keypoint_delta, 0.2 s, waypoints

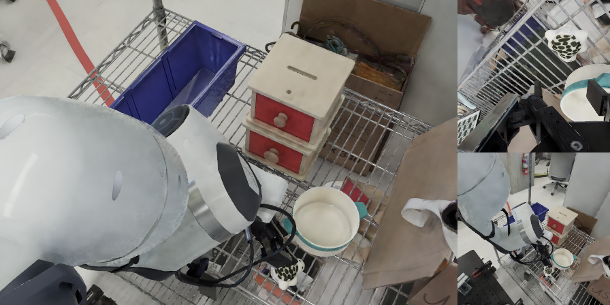R 97 802 315, 51 85 -15, -18 27 95, 54. Camera 907, 0 85 53, 100 0 0

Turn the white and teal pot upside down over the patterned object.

R476514508517496517520486520
